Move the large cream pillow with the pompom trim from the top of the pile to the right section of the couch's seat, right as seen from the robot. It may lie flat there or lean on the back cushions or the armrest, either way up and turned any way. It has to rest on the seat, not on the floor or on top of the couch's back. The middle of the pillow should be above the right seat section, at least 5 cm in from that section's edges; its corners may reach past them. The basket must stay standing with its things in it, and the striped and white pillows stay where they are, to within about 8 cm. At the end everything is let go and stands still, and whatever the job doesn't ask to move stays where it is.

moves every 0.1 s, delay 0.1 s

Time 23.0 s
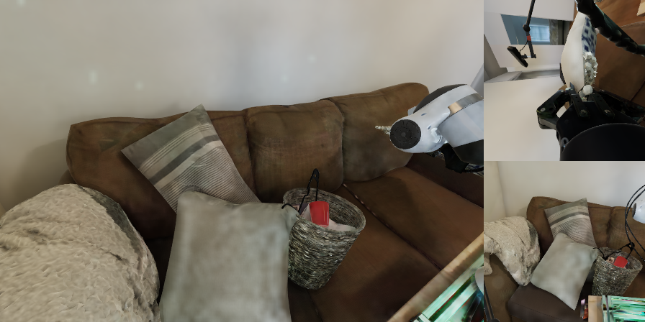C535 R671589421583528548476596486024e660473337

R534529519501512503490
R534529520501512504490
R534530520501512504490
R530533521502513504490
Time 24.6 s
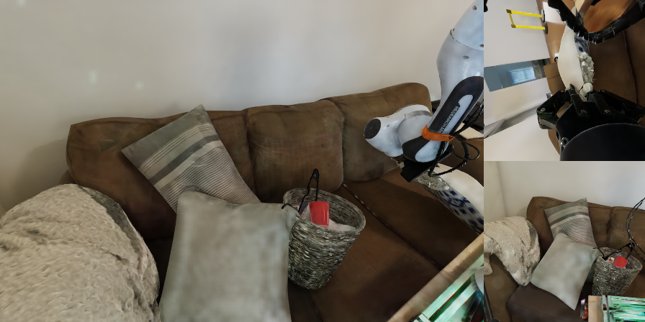C535 R681631437587549508450586507024e633495374

R468551527509515508490
R472547524507513508490
R476549525505511507490
R477551526504511506490
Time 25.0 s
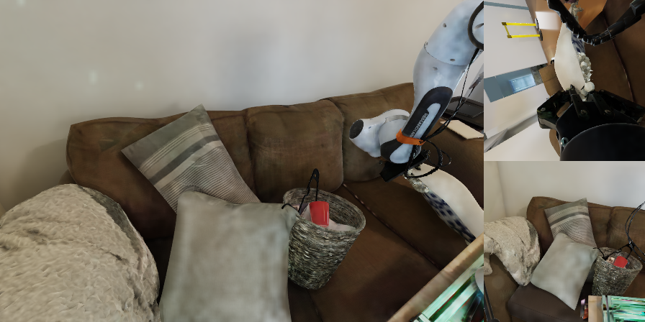C535 R674641444585552504448584516023e629504381

R480548524503510506490
R483549525502509505490
R485549523501508505490
R487549521500507506490
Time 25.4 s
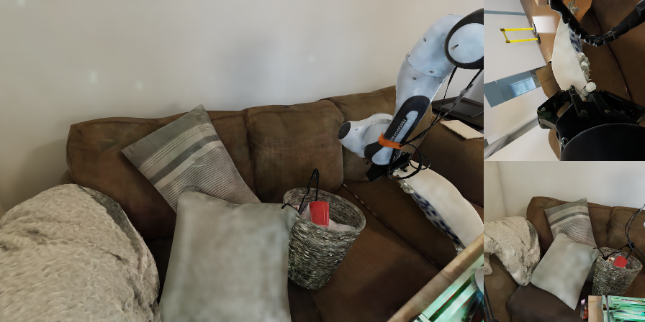C535 R669647450585553502448583520023e626512385

R490547518500507506490
R494541512499506506490
R496539509499506507490
R497538507500506507490
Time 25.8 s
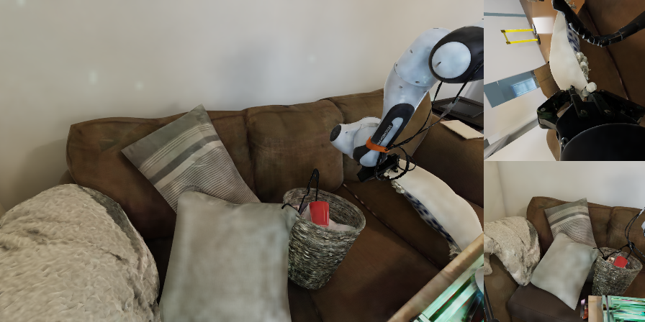C535 R666653456586551501450584521024e624520389

R497537506500506508490
R496538506500506508490
R496538507500506508490
R495539508500506508490
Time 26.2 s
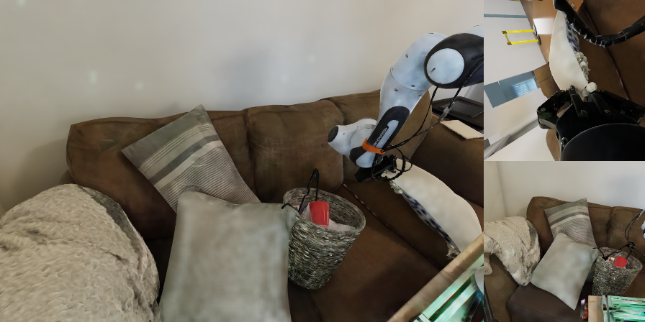C535 R666654457586551500450584521024e624523390

R494539508500506509490
R494539508500505509490
R495537506500505509490
R496536505500505509490
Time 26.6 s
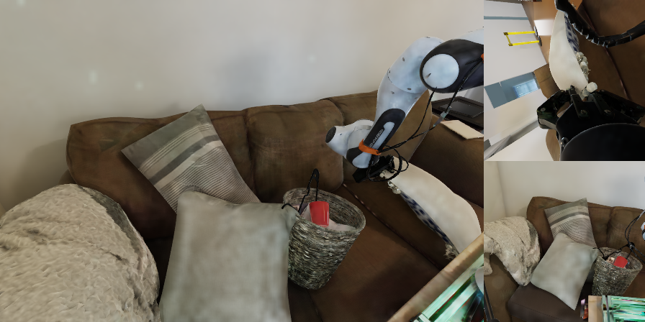C535 R665656458586550498451585522024e624525391

R496535504500504509490
R496535503500504510490
R496534502500504510490
R496534501500504509490
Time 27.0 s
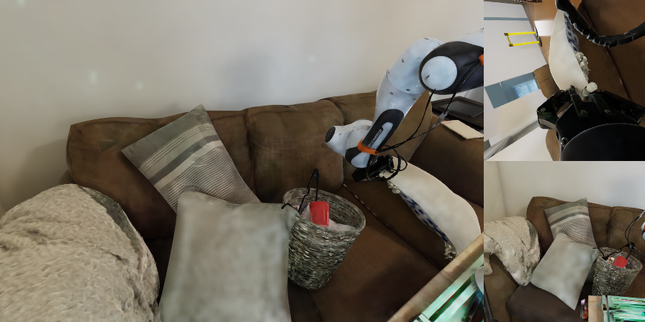C535 R665656459586550498451585522024e624526392

R496534501500504509490
R496534500501504509490
R496534500501504509490
R495541502501504511540
R493547505501504512540
R492554507501504514540
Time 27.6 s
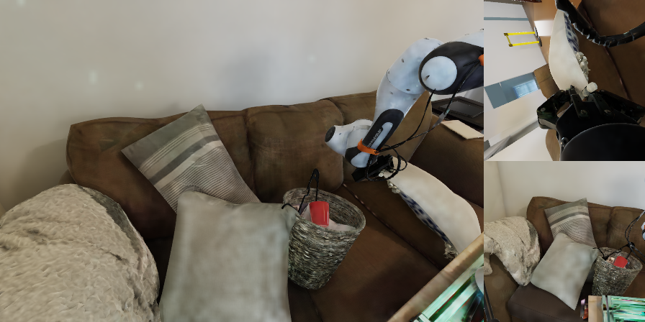C535 R665658460585552499449583522033e625527393

R494555506500505513540
R494552505500505512540
R491550506500504511530
R488551509500503512517
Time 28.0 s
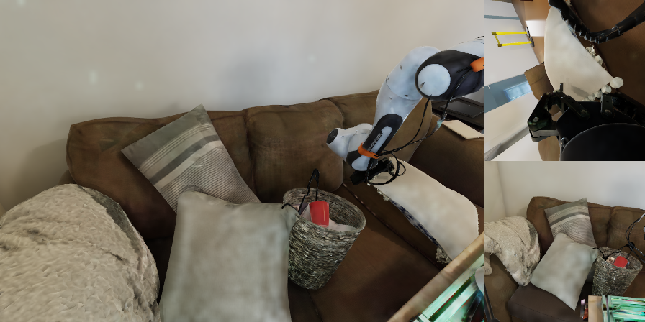C535 R665668463581558499443579522084e627532396

R485553510500503512500
R484556511500503513500
R485558512500503513500
R485559512500502513500
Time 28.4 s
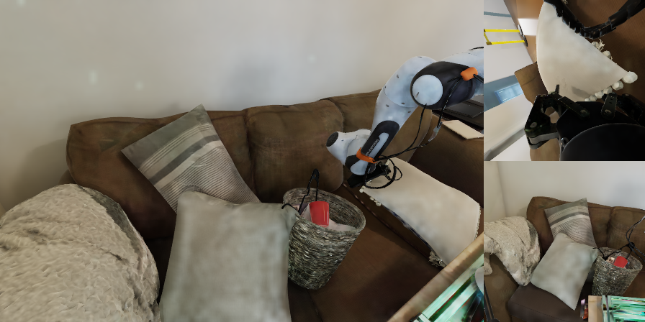C535 R663677467577564500438575520088e628539398

R486559512500502513500
R476542510500502513500
R466526508499502513500
R456507506499502512500
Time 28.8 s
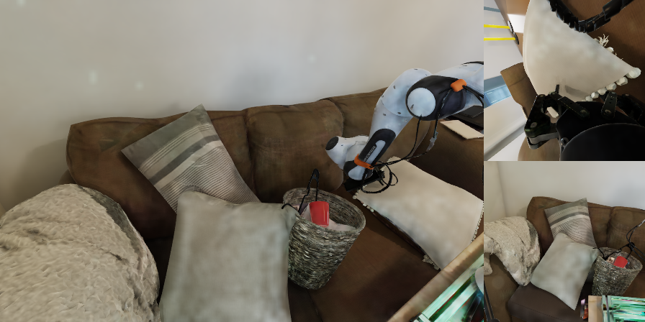C535 R661687471572569501432571518088e630545400

R449494503499502512500
R450484499499502511500
R453476496499502510500
R462463492499503508500
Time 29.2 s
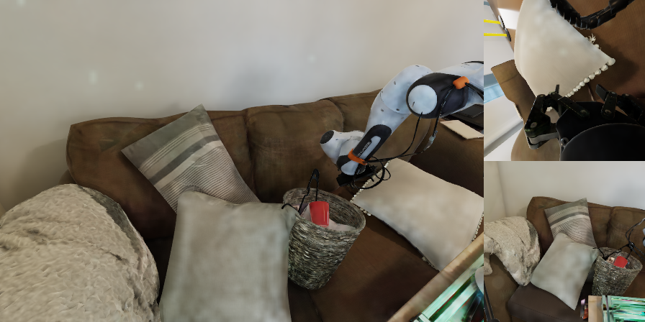C535 R649682475568573504427567515088e629542399

R471453488498504508500
R480442484498505507500
R486436482498505507500
R490439480498505506500
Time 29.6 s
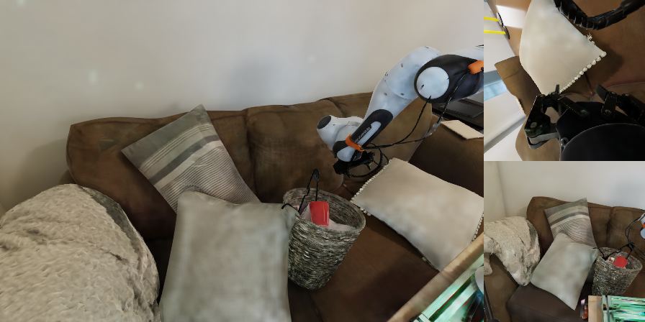C535 R644665478567574505426566515088e629531396

R490447479498505506500
R490469478498505506500
R489490480498504507500
R489505481498504506500
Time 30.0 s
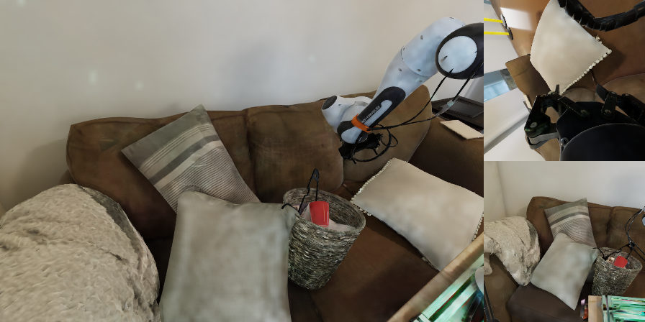C535 R644648476567574504426566515088e631519392

R489513484498504506500
R488514486499504506500
R487513489499504506500
R488511492500503506500
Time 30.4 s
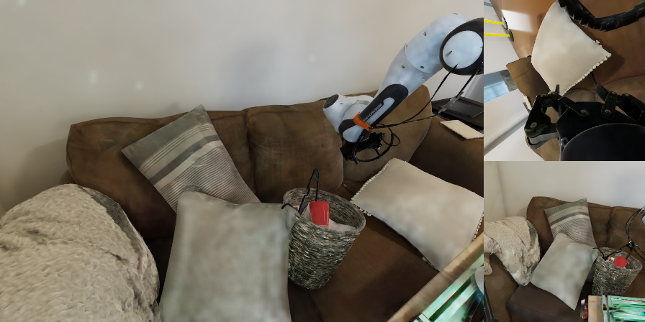C535 R644649473566575502425565515088e631517391

R491508496500502504500
R496505499501501503500
R499502500
hold
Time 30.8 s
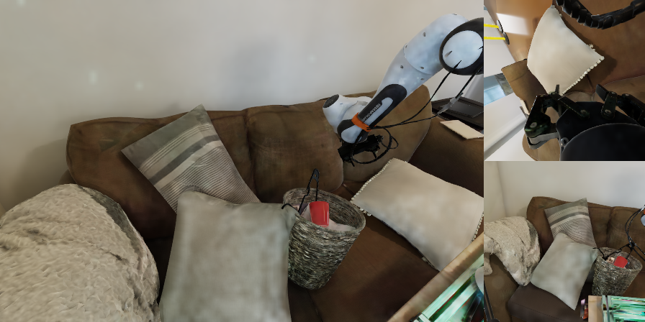C535 R641651472563578501423562516088e631517391

hold
R502499501
R502499501
R502499501
hold
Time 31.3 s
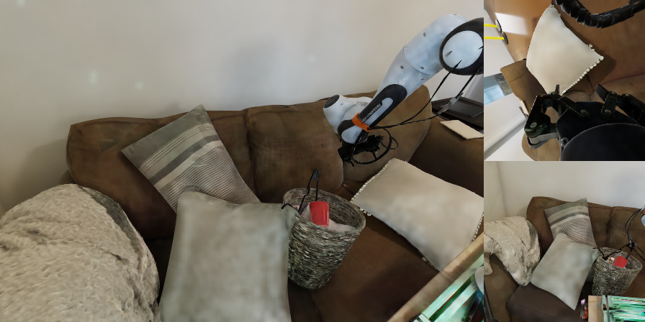C535 R641652472563578501423562516088e631517391

hold
hold
hold
hold
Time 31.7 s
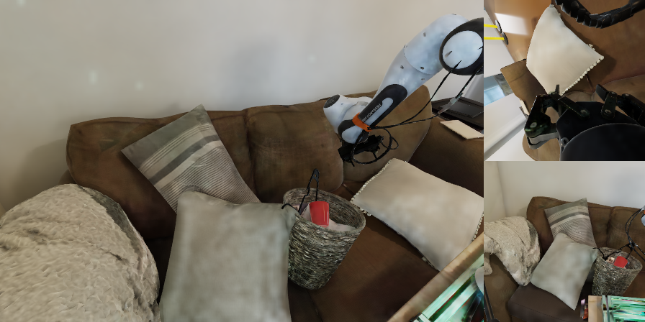C535 R642652472563578501423562517088e631517391

hold
hold
hold
hold
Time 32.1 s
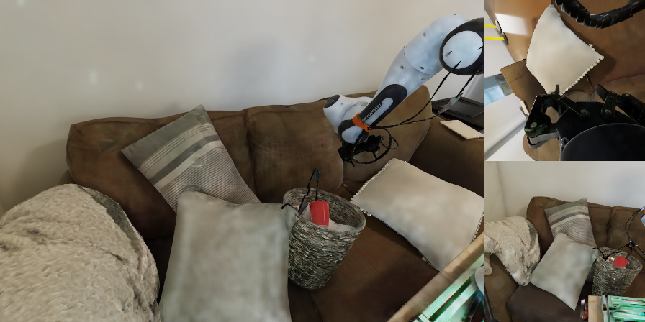C535 R642652472563578501423562517088e631517391

hold
hold
hold
hold
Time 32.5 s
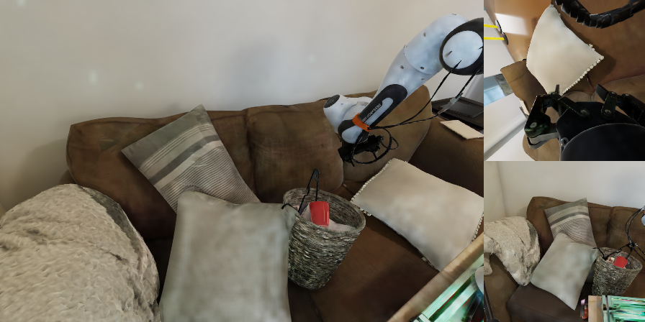C535 R642652472563578501423562517088e631517391

done
